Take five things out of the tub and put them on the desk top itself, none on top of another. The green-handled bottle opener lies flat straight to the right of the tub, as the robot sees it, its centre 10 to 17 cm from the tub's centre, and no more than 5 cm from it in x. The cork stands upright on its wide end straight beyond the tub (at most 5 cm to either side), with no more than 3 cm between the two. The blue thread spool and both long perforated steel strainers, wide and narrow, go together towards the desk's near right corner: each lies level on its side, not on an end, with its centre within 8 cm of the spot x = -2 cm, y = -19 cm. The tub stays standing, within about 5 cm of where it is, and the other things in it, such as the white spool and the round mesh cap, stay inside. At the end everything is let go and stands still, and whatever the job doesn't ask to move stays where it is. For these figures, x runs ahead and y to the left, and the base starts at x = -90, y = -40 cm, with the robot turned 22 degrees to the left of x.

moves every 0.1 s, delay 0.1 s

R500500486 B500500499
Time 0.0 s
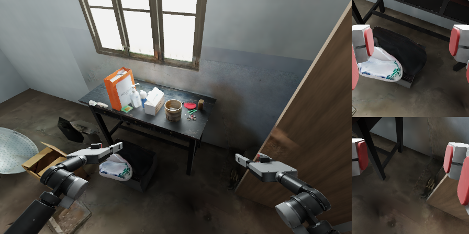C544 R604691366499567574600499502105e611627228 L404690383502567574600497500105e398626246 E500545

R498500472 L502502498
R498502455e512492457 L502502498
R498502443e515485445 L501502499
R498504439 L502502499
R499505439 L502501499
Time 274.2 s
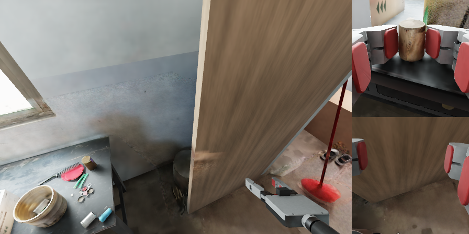C545 R602690322501567574600499500106e610619186 L348710268438523575577501563033e405630208 E500545

L500501500500500500506
hold
hold
hold
hold
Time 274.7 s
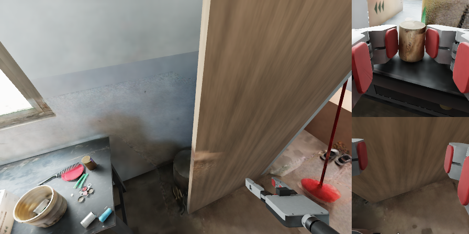C545 R602690322501567574600499500106e610619186 L348709269439523576578500563037e405630208 E500545

hold
L500500500500500500505
L500500500500500500505
hold
hold
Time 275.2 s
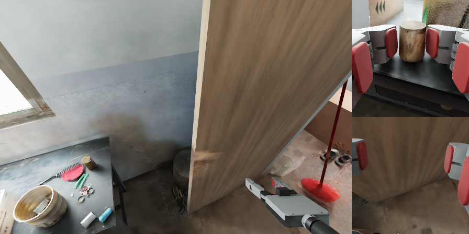C545 R602690322501567574600499500106e610619186 L348709268438523576578500563040e405630208 E500545

hold
L500501500500500500506
L500501500500500500506
hold
hold
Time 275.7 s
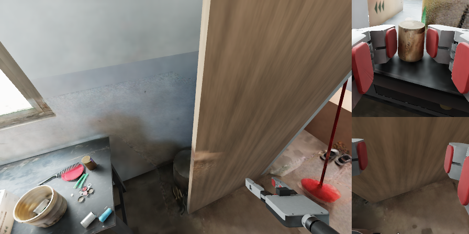C545 R602690322501567574600499500106e610619186 L348710269439523576578500563043e405630208 E500545

hold
hold
L500500500500500500510
L500500500500500500509
hold
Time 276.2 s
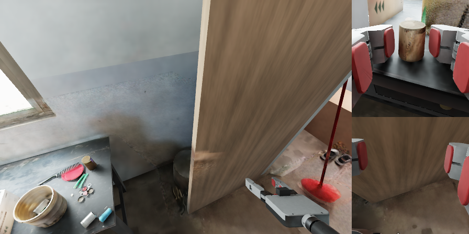C545 R602690322501567574600499500106e610619186 L348709269439523576578500563052e405630208 E500545

hold
hold
hold
hold
hold
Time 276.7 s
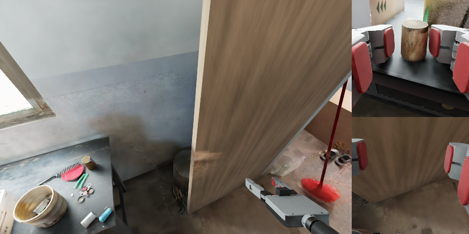C545 R602690322501567574600499500106e610619186 L348710268438523575577501563052e405630208 E500545

hold
hold
hold
L500501500500500500508
L500501500500500500507
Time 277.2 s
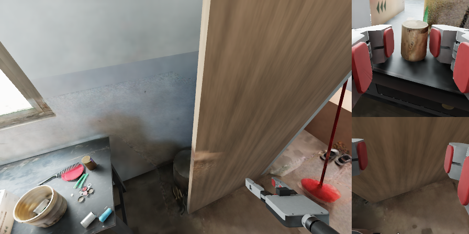C545 R602690322501567574600499500106e610619186 L348710268438523575577501563056e405630208 E500545

hold
hold
hold
hold
hold
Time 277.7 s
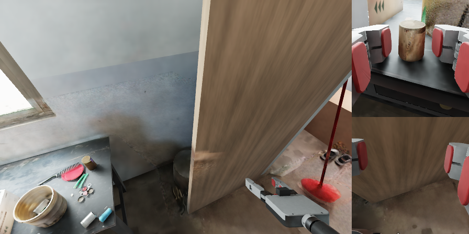C545 R602690322501567574600499500106e610619186 L348710269439523576578500563060e405630208 E500545

hold
hold
hold
hold
hold
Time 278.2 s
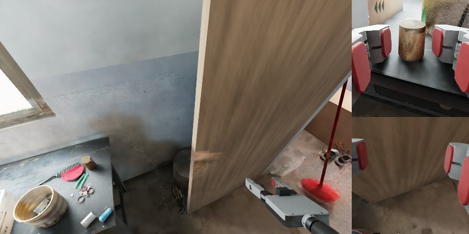C545 R602690322501567574600499500106e610619186 L348710269439523576578500563061e405630208 E500545

hold
hold
hold
hold
hold
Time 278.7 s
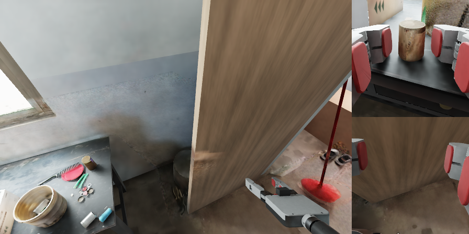C545 R602690322501567574600499500106e610619186 L348710269439523576578500563060e405630208 E500545

hold
hold
hold
hold
hold
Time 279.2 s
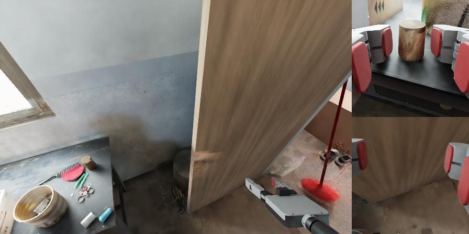C545 R602690322501567574600499500106e610619186 L348710269439523576578500563059e405630208 E500545

hold
hold
hold
hold
hold
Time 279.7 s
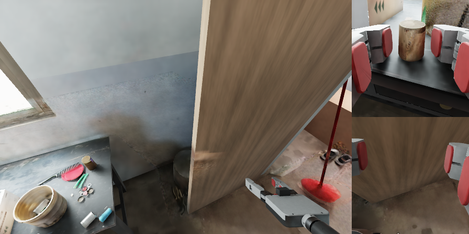C545 R602690322501567574600499500106e610619186 L348710269439523576578500563058e405630208 E500545

hold
hold
hold
hold
hold
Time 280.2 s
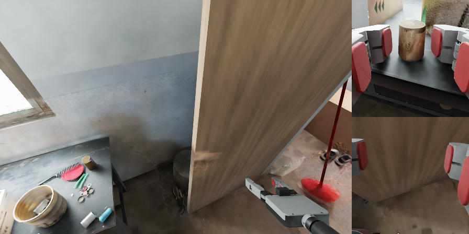C545 R602690322501567574600499500106e610619186 L348710269439523576578500563058e405630208 E500545

hold
hold
hold
hold
L500489499497502497500
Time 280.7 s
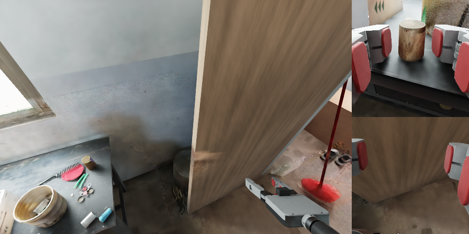C545 R602690322501567574600499500106e610619186 L348710269439523576578500563060e404630210 E500545

L501479499494503495500
L498463505491506495507e457502591
L496458504489506493507e456494580
L497453504485506491500e453485573
L499452505483506489506e454478563
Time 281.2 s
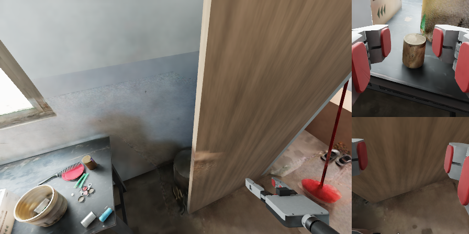C545 R602690322501567574600499500106e610619186 L349702267445536576581499559063e392630235 E500545

L499452503478506487511e453468561
L499452506476507486506e456458558
L498456508475508487507e466448560
L496461510477508489508
L499470523481509491500
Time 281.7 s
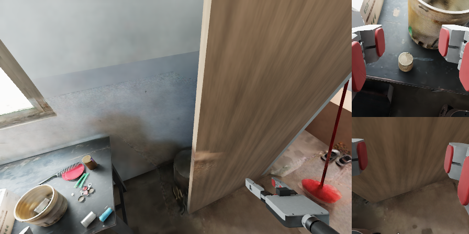C545 R602690322501567574600499500106e610619186 L352680269469574559588499547078e376610266 E500545

L498475534483510493500e518382577
L498482545486510495500e571408561
L499487554488512496500e606460532
L500491555488514498500
L503496549487512497500
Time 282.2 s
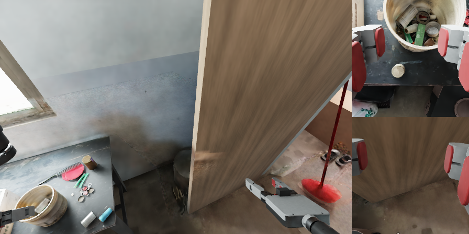C545 R603690321501567574600499500106e610619185 L351672287488592537595500532077e401576293 E500545

L502497540490510497500e524506496
L501499530492508497500e506512497
L499499514495504499500
L499499503
hold
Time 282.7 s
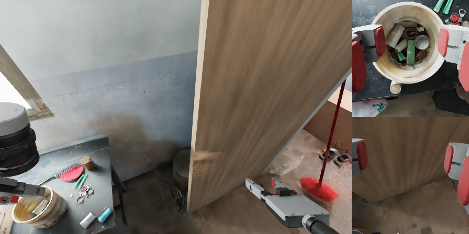C545 R602690322501567574600499500106e610619185 L351671303495597524598500520077e414577291 E500545

hold
hold
hold
hold
hold
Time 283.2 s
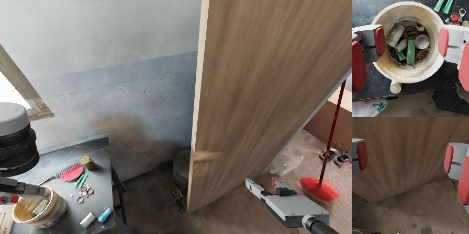C545 R602690322501567574600499500106e610619185 L351671303495597524598500520078e414577291 E500545

hold
hold
hold
hold
hold
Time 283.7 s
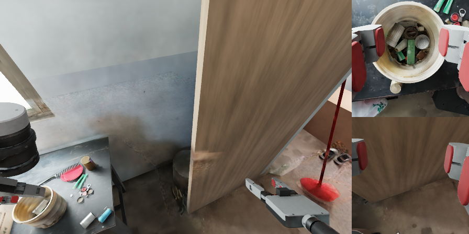C545 R602690322501567574600499500106e610619185 L351671303495597524598500520078e414577291 E500545

hold
hold
hold
hold
hold
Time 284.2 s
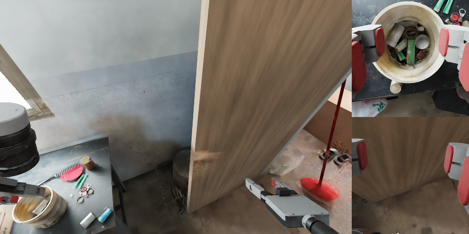C545 R602690322501567574600499500106e610619185 L351671303495597524598500520078e414577291 E500545

hold
hold
hold
hold
hold
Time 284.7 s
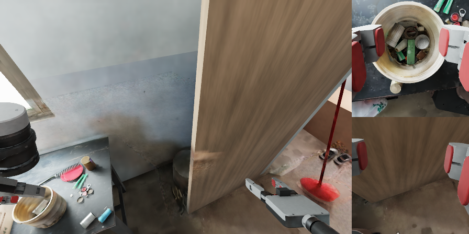C545 R602690322501567574600499500106e610619185 L351671303495597524598500520079e414577291 E500545

hold
hold
hold
hold
hold
